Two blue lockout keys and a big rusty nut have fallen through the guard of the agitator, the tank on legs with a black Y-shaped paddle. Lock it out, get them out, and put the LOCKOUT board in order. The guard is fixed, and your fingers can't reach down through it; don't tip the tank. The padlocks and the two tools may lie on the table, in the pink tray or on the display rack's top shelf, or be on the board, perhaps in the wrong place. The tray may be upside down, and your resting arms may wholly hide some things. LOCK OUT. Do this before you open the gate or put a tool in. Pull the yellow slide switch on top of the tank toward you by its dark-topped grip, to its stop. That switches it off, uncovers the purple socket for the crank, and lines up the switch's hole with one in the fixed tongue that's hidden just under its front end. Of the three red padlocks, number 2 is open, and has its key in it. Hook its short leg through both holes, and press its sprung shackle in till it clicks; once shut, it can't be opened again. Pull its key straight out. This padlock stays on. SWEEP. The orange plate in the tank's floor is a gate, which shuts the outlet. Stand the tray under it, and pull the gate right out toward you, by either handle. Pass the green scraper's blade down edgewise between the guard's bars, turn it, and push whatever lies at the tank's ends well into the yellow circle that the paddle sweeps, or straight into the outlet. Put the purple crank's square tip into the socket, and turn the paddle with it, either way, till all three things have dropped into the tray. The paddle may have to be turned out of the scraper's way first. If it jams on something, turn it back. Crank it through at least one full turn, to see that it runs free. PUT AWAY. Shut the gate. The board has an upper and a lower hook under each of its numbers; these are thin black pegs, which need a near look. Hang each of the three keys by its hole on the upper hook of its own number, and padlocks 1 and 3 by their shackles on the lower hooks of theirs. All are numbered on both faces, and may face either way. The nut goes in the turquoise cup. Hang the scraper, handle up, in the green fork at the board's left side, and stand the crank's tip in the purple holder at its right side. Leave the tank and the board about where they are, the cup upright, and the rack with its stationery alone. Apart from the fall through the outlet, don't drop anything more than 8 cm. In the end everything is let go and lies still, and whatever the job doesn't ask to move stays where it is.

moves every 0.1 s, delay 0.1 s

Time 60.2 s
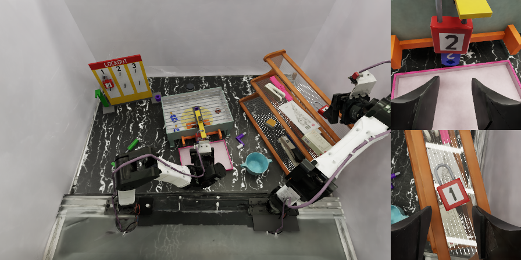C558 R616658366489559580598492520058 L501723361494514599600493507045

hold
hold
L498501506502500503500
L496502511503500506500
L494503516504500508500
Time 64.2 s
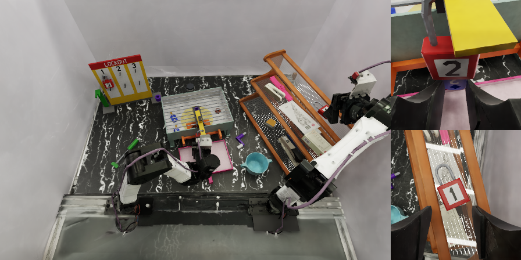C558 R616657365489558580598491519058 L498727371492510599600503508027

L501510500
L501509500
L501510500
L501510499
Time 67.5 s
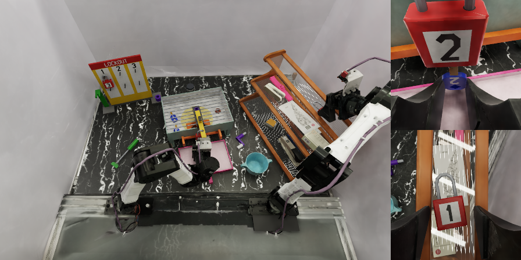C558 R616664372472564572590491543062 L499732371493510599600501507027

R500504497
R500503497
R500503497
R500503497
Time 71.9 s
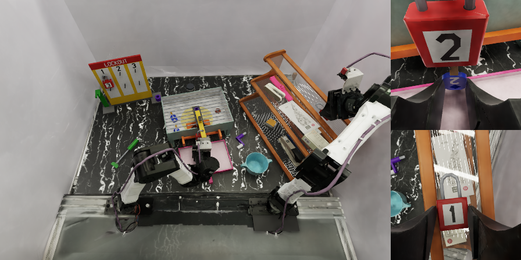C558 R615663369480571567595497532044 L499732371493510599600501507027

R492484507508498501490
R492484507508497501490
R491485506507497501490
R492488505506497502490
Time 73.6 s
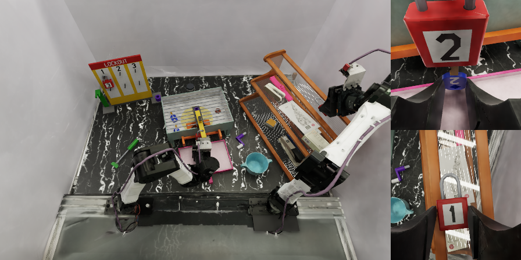C558 R612659371477565572594496534044 L499732371493510599600501507027

R501502500
hold
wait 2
R487496502500501499490 L500499491
R473491505500502500490 L501498482
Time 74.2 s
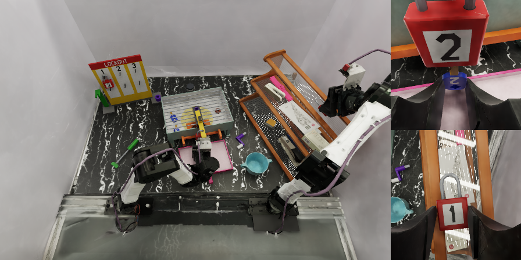C558 R612659371476566572594496534044 L499732371492510599600501507027

R461487507500503500490 L500497475
R466485505501504499490 L500494477
R467486501501506499490 L490488480501498500490
R468491499501508500490 L480482483501497500490
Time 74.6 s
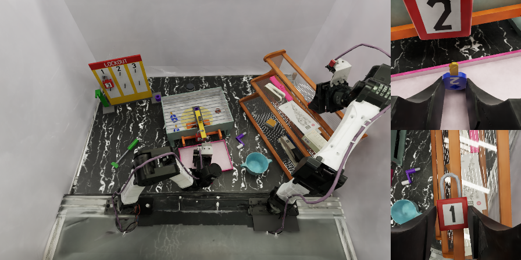C558 R600656373475566571593496537044 L499734365495512599600504505027

R463495500500508501490 L472480481501497502490
R470495500501507500490 L478481484501498501490
R472494499502508500490 L472482486501498504490
R472497499502509499490 L464484489500498507490
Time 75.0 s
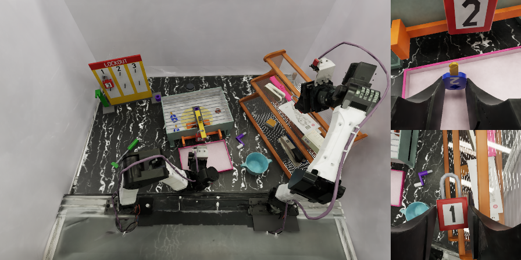C558 R588655372475567569593498536044 L493730360494513599600506505027

R465500498502509500490 L454483489500498510490
R473498500503508500490 L465483491500498507490
R477497500504509500490 L465481494500499507490
R479498501504510500490 L462482495499499510490
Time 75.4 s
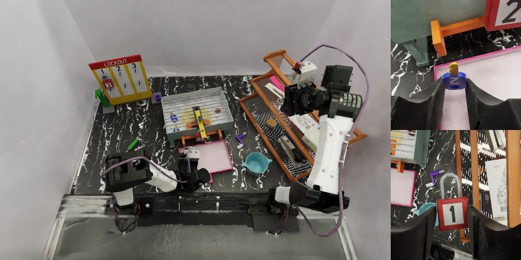C558 R576657369475569568593498536044 L482727357493514599599513505027

R472502501503510500490 L453482494499499513490
R478499502504508500490 L465484496499500511490
R480498501505510500490 L465485500498500513490
R480499502506511500490 L462486502497500516490
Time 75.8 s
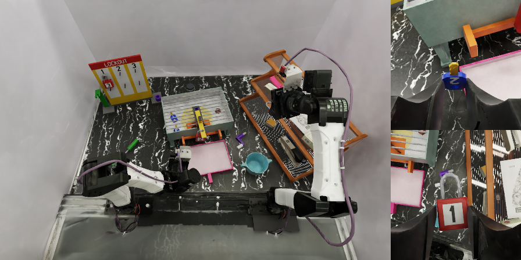C558 R566659367475570567593498536044 L471721356492514599598520505027

R475502501505510500490 L458486503496501517490
R468503499506509501490 L460482506495502517490
R469502500506511502490 L463483508495503519490
R473502502507512502490 L469487508494503519490
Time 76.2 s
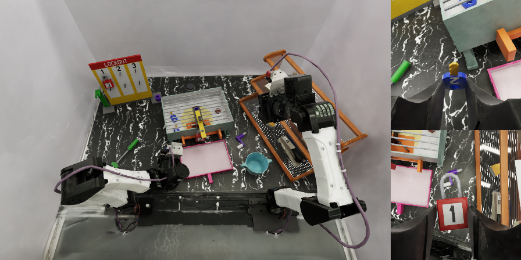C558 R554663364476572565593497537044 L458716358489515598595531506027

R471502502507512503490 L472489510494504520490
R471503503507513503490 L475488512493504520490
R469503502507513503490 L475488514494504519490
R466505502507513504490 L478487516494505519490
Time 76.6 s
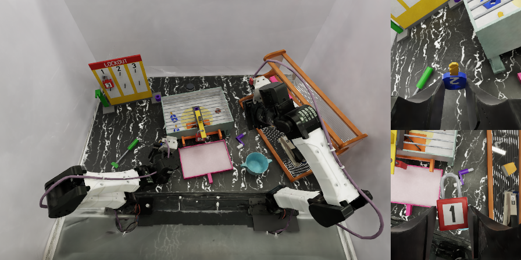C558 R542666360477572566593496537044 L449711361485518597589545505027

R465508504507513504490 L481486519494506518490
R463512504506513503490 L483485521494506519490
R473507507506512503490 L490486518495507514490
R473506507506512504490 L494481522496507513490
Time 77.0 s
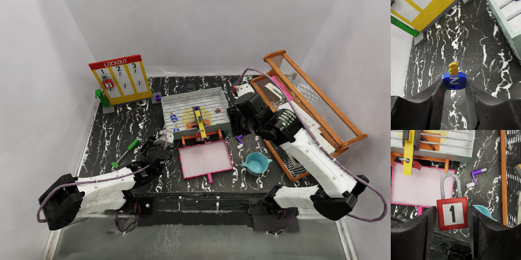C558 R530671357479572566593495536044 L440709366481522596580560501027

R472507506507512504490 L496474528497507512490
R465511502507511504490 L494469534498506513490
R469509502506510504490 L497473529499506511490
R470511504506510504490 L499474530499507512490
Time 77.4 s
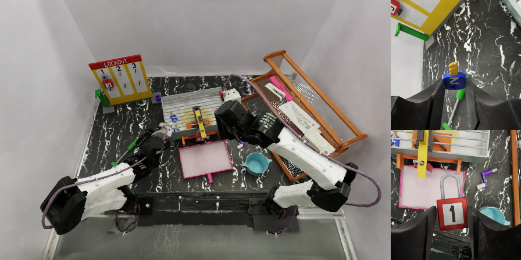C558 R520675355480572567594495534044 L436705373479526594571570496027

R470510505506511505490 L499472533499507512490
R464511503507510505490 L498467540500507513490
R468509502506509504490 L499468535502506510490
R468509503507509505490 L501469535502507510490
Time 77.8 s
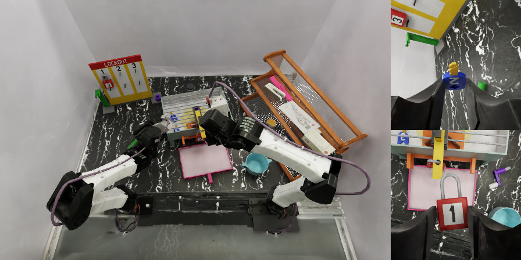C558 R510681353483573567595494531044 L432701381478529593560579490027

R468506504507509506490 L500468537502507511490
R461506503508509507490 L498464543502506513490
R467502505508508506490 L499466537503505510490
R465503506508508507490 L500466536503505510490
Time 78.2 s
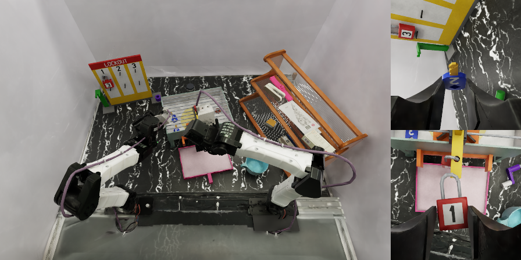C558 R501688350485573566595493530044 L430698390476531592549585484027

R465502506508508507490 L498466537503506511490
R460504505508508508490 L495464542503505513490
R465502505508507507490 L496469535503505511490
R466505505508507507490 L496469534503505512490
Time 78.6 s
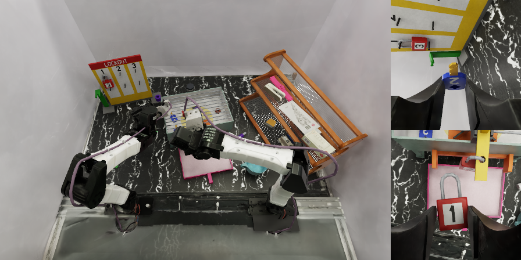C558 R491694349486573567596493528044 L428693399474532591539590479027

R465505506508508507490 L496467535503505512490
R459507507508508507490 L493463540503505514490
R465505506508507507490 L494466534503504511490
R467508507507507506490 L493468531503505512490
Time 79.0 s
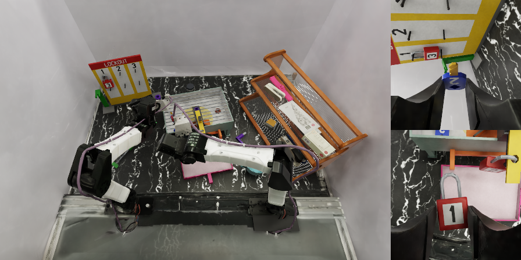C558 R480700349486573567596494526044 L425689408472532591527593476027

R467508508508507506490 L491469529502505513490
R461509509508507507490 L488469533501505515490
R467507508508506506490 L490471528502504512490
R469511509507506505490 L488471526501504513490
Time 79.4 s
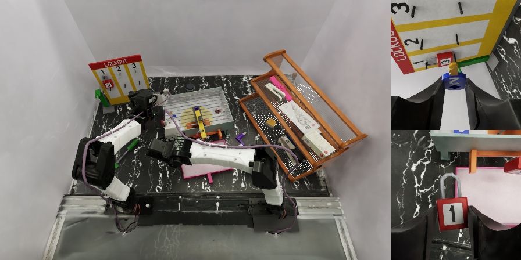C558 R471707349487573567597494525044 L421685415470531590515595472027

R468510511508506505490 L486471524501505514490
R462512514508506506490 L482469526500505516490
R470510512508506505490 L485472522501504513490
R472513514507505505490 L487474522501504512490
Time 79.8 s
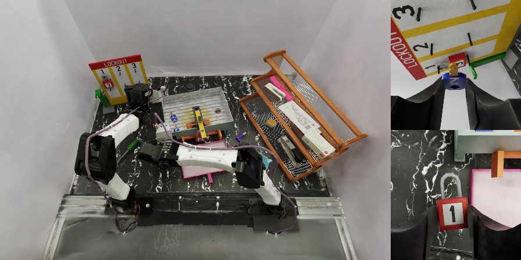C558 R462715350488573568597495523044 L415682421467531589502595468027

R472513516507505505490 L489477522501504510490
R466514520508505506490 L486477525501504510490
R471511519508506506490 L488479521502503508490
R476515522507506505490 L492482520503503506490
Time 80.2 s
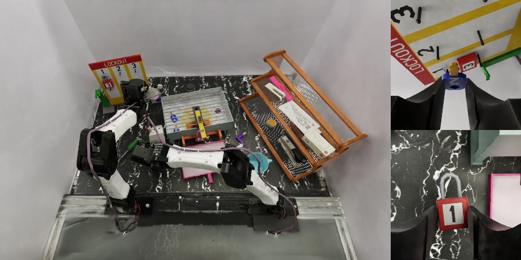C558 R453723352487573568597496523044 L411680426465531589493593465027

R479513525507506504490 L498484520504503504490
R478511528507506505490 L499484522505502502490
R480511529507506505490 L498483521506502501490
R489505524507506503490 L499480516506502500490
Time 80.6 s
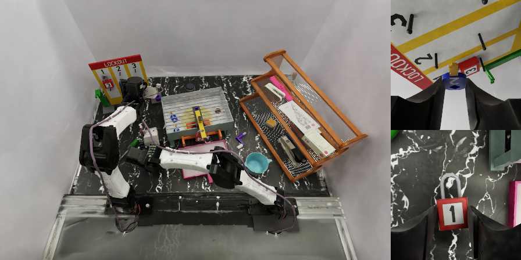C558 R447730355487572568598497522044 L410682430465532588490592462027

R494504519507505503490 L500478512507502500490
R496501515507504503490 L501477509507502500490
R497502513507504503490 L501478508507502500490
R499505513507504502490 L502479508506502500490
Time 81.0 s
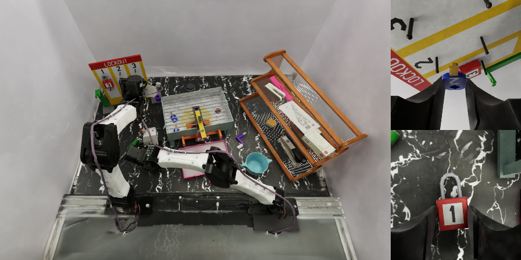C558 R445733358486572568598499521044 L410682431465532588490592463027

R501509513506504501490 L502479508506502500490
R503510512506504500490 L501481507506502500490
R504510512506504499490 L500487505505501500490
R505509512506504499490 L500493502503501500490
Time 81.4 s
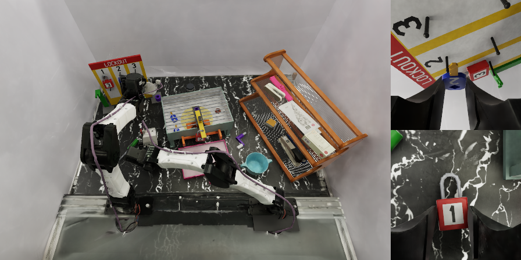C558 R444735358486571569598500521044 L410678432466529589490594466027

R505510512506504500490 L500496501
R505508512506504500490 L501497501
R505505512506504500490
R504500512506504500490
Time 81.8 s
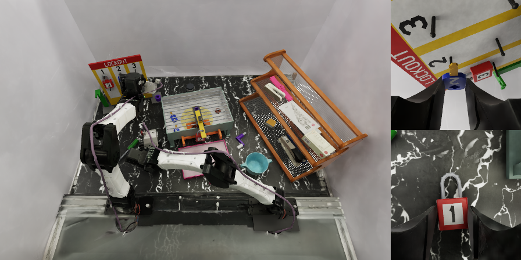C558 R444737358486571569598500521043 L410677433466527590490594468027

R505500512506504499490
R505500512506504499490
R505500512506504499490
R505500511505504499490
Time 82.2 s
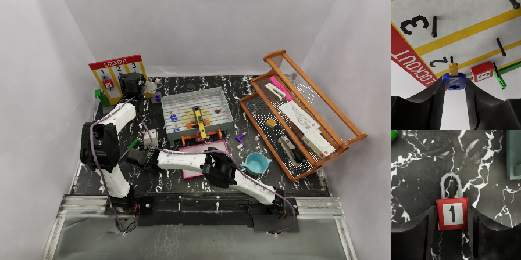C558 R444737359486570570598500520043 L410677433466527590490594468027

R505500509504503499490
R504500506503502500490
R502500503
hold
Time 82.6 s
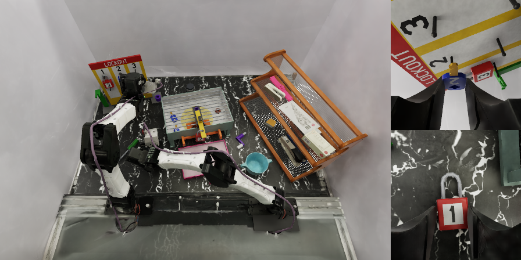C558 R445738362488567574599498517043 L410677433466527590490594468027

R501500497
R501500497
R501500497
R501500497 L498500504500499500490
R501500496 L496499507
